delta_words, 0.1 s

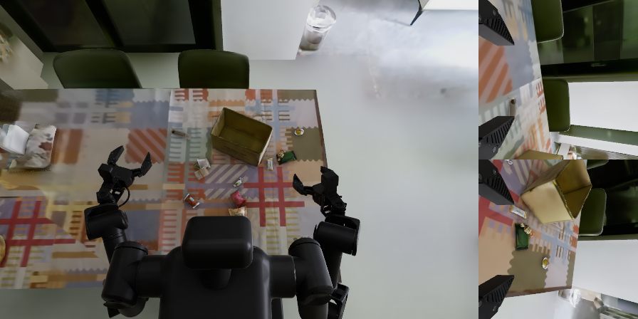R 284 1081 349, -25 59 77, 96 3 29, 108. L -401 1086 445, 23 27 93, 97 2 -24, 108. Camera 1237, 1 94 34, 100 -1 0

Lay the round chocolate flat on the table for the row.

R left 4 down 7 away 4 tipnear 6 cw 4 close 5
